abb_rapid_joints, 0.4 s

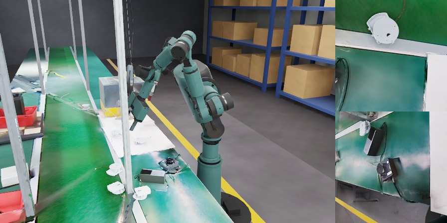R joints 78 18 87 145 3 1 -51, 396 -231 306, 30 78 -55, 17 -61 -77, 86. L joints -93 79 54 -120 55 -33 89, 555 189 293, 45 -11 -89, 28 -92 25, 86. Base. Head 0 46. Camera 585 1587 860, -15 -93 -34, -99 16 0
T_ROB_R: MoveAbsJ [78.3,17.8,86.6,144.8,3.4,1.1,-51.4], vmax, fine, tool0;
T_ROB_R: g_MoveTo 86.0;
T_ROB_L: MoveAbsJ [-93.0,79.1,54.2,-119.8,55.2,-32.8,89.3], vmax, fine, tool0;
T_ROB_L: g_MoveTo 86.0;
Set_base [0.0,0.0,0.0];
Set_head [0.0,45.5];

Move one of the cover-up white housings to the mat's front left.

Set_base [14.2,8.6,-0.3];
